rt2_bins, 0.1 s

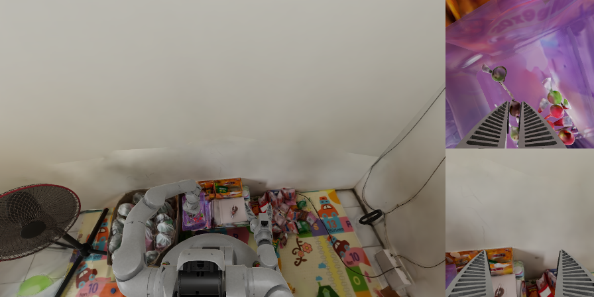R 409 -247 551, 93 -1 -36, -1 -100 1, 119. L 499 148 219, 4 15 -99, -27 -95 -16, 19. Camera -125 -64 1653, 64 0 -77, 0 -100 0

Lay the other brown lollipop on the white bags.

0 128 128 128 128 128 128 3 129 127 129 127 128 128 236
